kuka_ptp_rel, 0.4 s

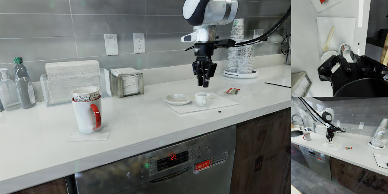R joints -21 23 13 -99 -5 120 -91, 636 -105 95, -5 1 -100, -99 9 5, 35. Camera 33 399 286, 88 -36 -30, -39 -92 -4

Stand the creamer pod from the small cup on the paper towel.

GRIP(34.9)
